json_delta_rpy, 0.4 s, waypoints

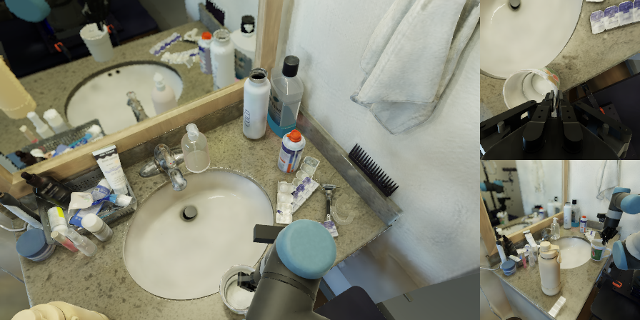R 258 -97 124, 7 11 -99, -57 -81 -13, 7. Camera 185 19 806, 45 -30 -84, -53 -85 2

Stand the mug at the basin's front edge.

{"arm": {"position": {"x": -5.8, "y": 3.3, "z": -18.3}, "rotation": {"roll": -0.4, "pitch": -0.2, "yaw": 0.6}, "grip": 0.00}}
